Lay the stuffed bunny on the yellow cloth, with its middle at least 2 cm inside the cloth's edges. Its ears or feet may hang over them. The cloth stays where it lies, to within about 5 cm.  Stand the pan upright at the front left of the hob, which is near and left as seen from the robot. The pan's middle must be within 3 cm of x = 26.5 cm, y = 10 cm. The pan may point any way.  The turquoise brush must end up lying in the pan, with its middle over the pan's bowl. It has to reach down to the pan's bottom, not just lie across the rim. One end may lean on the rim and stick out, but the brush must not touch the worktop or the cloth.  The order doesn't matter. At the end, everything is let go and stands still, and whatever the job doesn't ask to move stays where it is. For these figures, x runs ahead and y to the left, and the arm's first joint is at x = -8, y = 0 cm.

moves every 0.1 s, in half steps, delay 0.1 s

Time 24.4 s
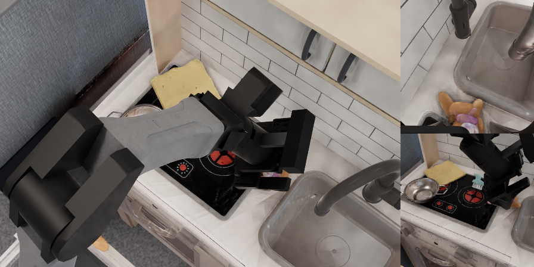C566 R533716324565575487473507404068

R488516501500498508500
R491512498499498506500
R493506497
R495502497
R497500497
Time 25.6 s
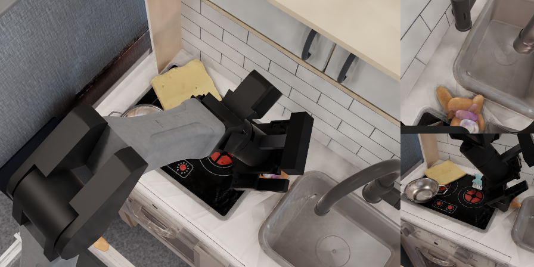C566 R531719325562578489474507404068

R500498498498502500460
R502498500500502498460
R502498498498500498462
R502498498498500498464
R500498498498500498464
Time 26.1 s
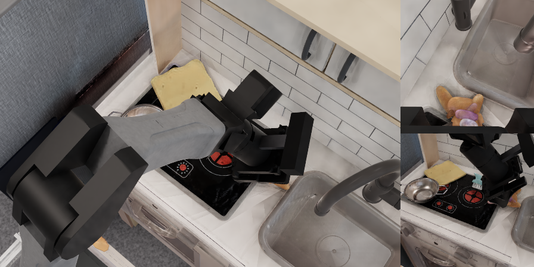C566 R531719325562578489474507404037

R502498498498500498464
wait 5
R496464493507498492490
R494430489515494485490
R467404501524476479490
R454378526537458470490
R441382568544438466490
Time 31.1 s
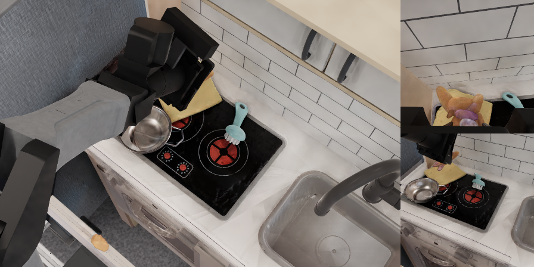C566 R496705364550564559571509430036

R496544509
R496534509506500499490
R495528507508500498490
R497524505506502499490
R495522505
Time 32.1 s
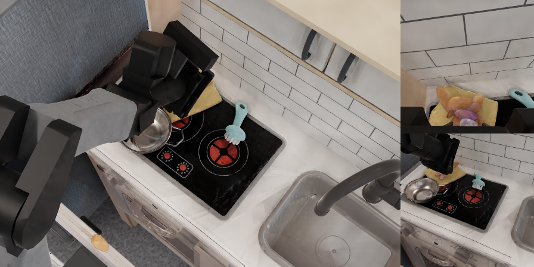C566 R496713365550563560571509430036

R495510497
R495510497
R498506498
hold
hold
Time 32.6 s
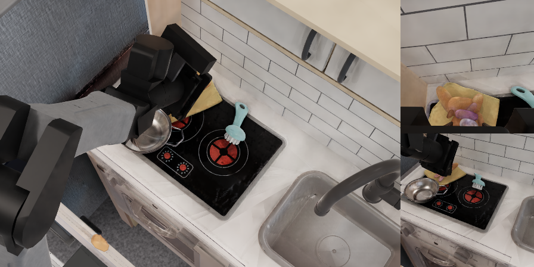C566 R495714365550563560571510431036

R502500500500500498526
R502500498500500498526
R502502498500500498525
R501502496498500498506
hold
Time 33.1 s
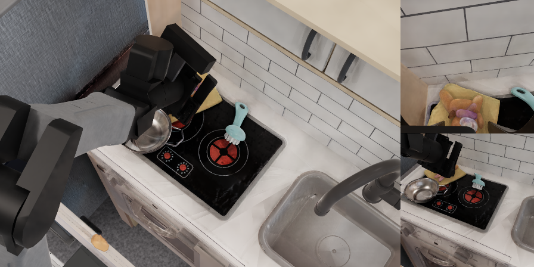C566 R495714365550562560571510430062

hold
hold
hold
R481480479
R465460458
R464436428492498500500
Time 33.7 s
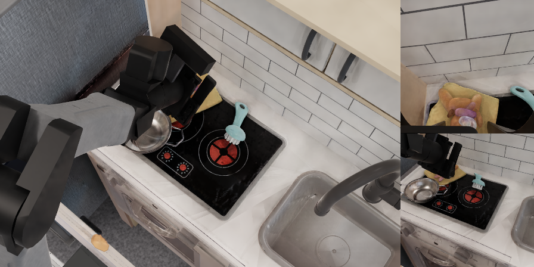C566 R494715364550563560571509430061

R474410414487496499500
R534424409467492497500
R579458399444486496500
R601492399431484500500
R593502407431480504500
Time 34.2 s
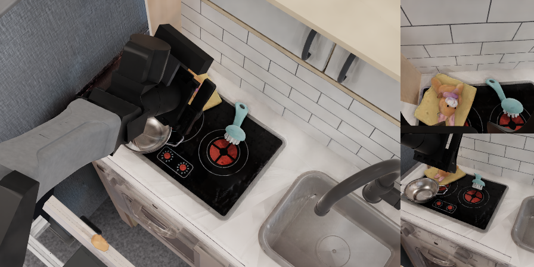C566 R502701349553569548572493431061

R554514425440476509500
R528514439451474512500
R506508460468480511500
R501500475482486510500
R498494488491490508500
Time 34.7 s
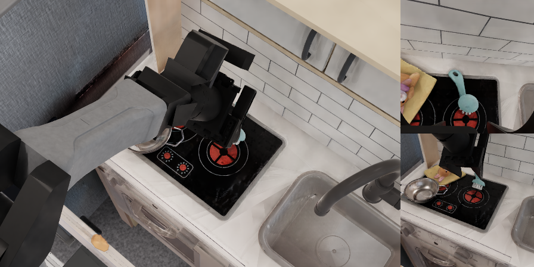C566 R511704339549581532577477440061

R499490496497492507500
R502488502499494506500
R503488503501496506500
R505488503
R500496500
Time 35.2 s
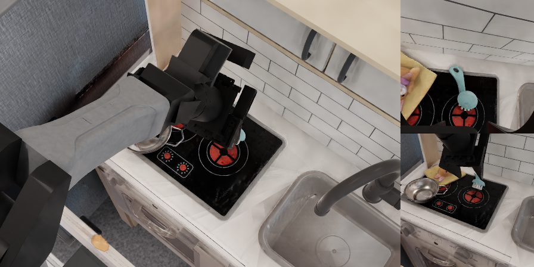C566 R511703338546583531579477443061

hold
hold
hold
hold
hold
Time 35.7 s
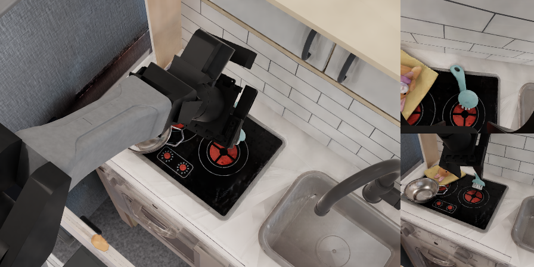C566 R510703338544584532580479444061

R515512511515514505500
R527524521529528512500
R532536528531530512500
R534542534529526510500
R524538538521516504500
R520532537516510501500
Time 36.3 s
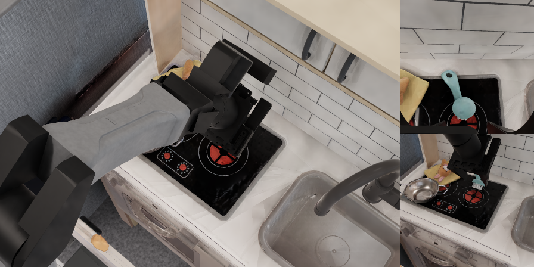C566 R514709339543584533574489434061

R519522533514506497500
R521514530514506497500
R520508528511506496500
R522504526511506496500
R516500519509506496500
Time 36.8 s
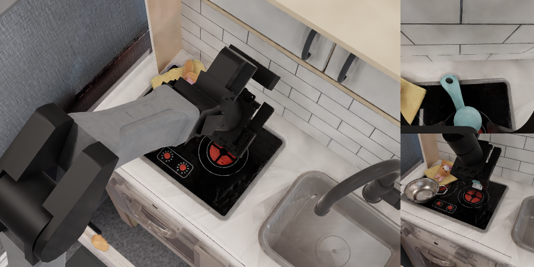C566 R515716341541585534573491432061

R511498514508506498500
R509494512508504498500
R509494512508504498500
R508496510508504498500
R508496510507506496500
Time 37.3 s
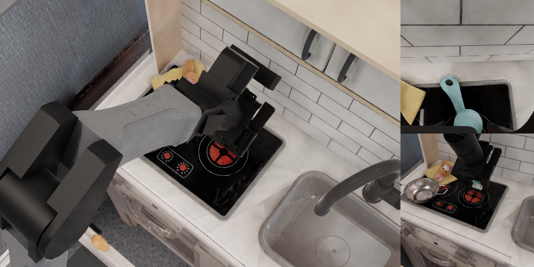C566 R516716342541585534573492432061

R508496510507506496500
R508496510505504497500
R508496507505504497500
R505498505
hold
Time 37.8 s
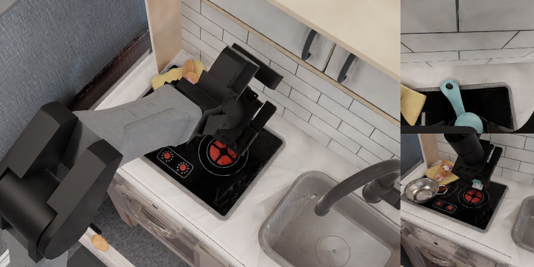C566 R517716343542583536572493431061

hold
R499502496
R497504497
R497504497
R497504497
R497504497
R497504497
R497504497
R497504497
R497504497
R497504497
R497504497
R497504497
R497504497
R497502497
hold
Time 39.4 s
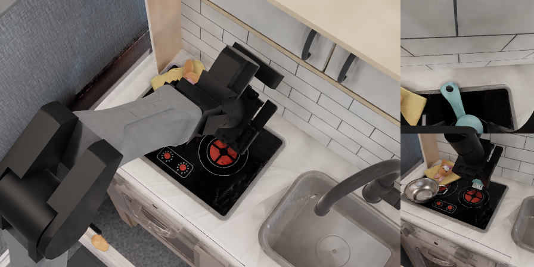C566 R517716344543583536571494430061

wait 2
R502500498498498500495
R503500495498498500495
R503500495498500500490
R503500495498500500490
R502500498498498500490
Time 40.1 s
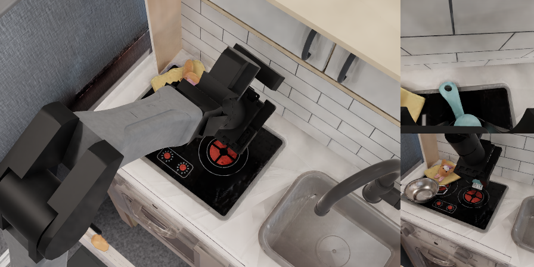C566 R517716343543583536571494430046

R500500498498498500490
R500500498498498500490
R502500498498498500490
R502500498498498500495
R500500498498498500495
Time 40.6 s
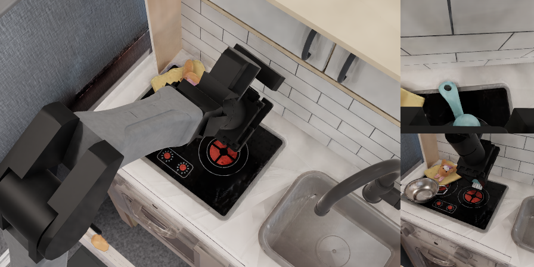C566 R517716343543583536571493430037

R500500500498500500495
R500500500500500500505
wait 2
R489476488
R479454476
R447428472505498497500
R418404472511496494500
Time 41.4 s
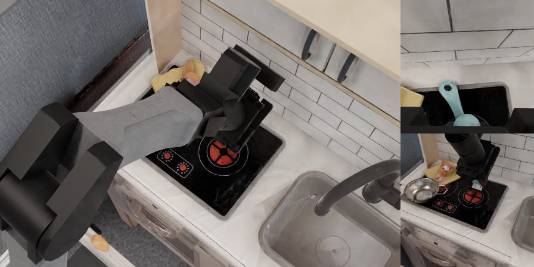C566 R516715341542583535571493430036

R388404493524494487500
R367416520533490483500
R361448531535492480500
R377466536539498480500
R409472536541504479500
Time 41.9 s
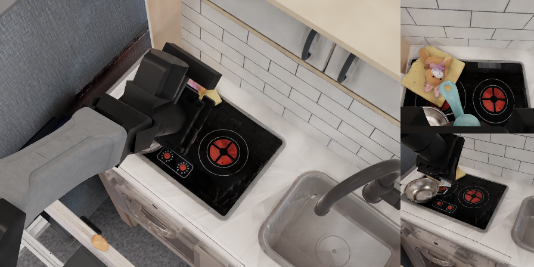C566 R491705339541578547579495438036

R430468535541508479500
R455462536541512481500
R467458536539512482500
R488456529534512487500
R503458524529512490500
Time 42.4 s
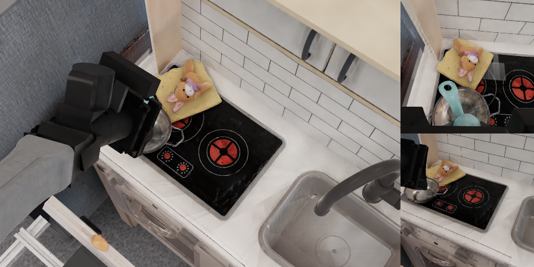C566 R475707341545570556581495441036

R510458520525512493500
R510462516521510493500
R507464513520508496500
R505466513520508496500
R504472511516506497500
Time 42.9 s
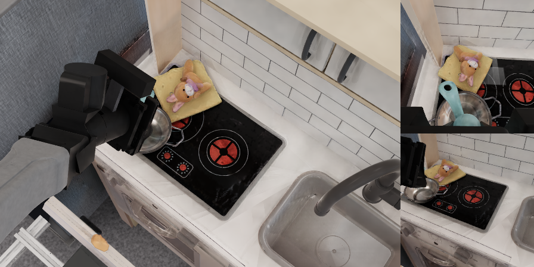C566 R476704343549565559578498438036

R502482508510504498500
R498494502
R496502499
R498504498
hold
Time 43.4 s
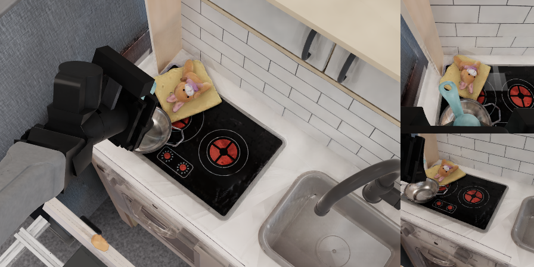C566 R476701344551561561577500436036

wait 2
R498518500
R498534500
R498546498
R498552500
R499550504
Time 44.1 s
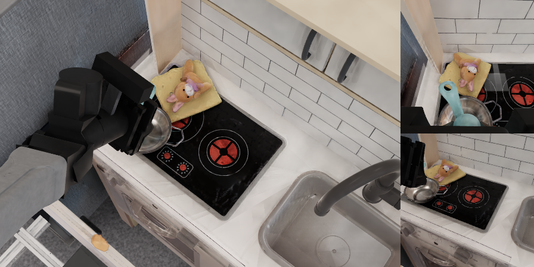C566 R476705344551561561577500436036

R499544506
R500536508
R501532506
R501528506
R501524504
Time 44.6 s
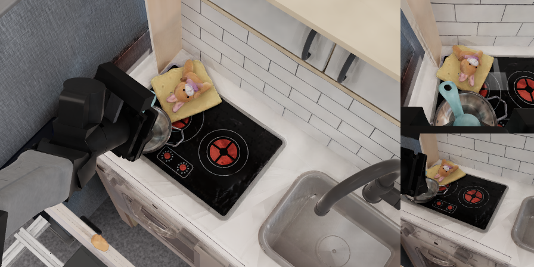C566 R476711344550561561577500437036

R501520504
R500518502
R500518500
R500518498
R499520496
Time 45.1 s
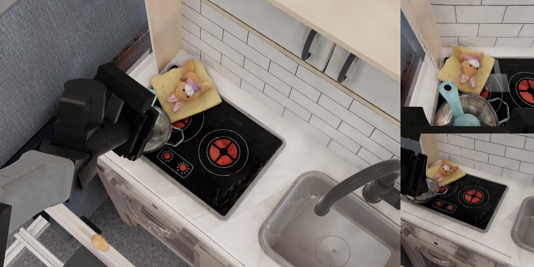C566 R476711345551560562577501437036

R499516496
R500510498
hold
hold
hold
